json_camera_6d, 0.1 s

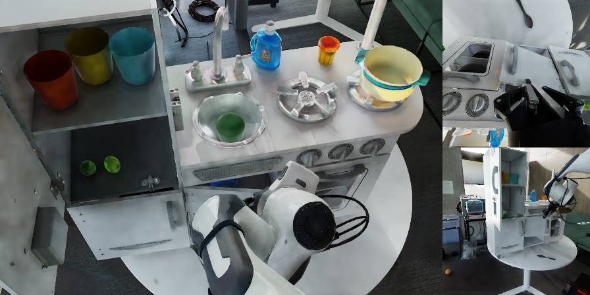R 79 113 965, -16 0 99, -96 24 -15, 1. Camera 1200, -1 -59 -81
{"arm": {"position": [0.079, 0.113, 0.965], "rotation": [0.240, 0.970, 0.039, -0.958, 0.243, -0.155], "gripper": 0.001}}

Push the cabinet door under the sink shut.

{"arm": {"position": [0.081, 0.096, 0.984], "rotation": [0.226, 0.974, 0.036, -0.960, 0.229, -0.164], "gripper": 0.000}}
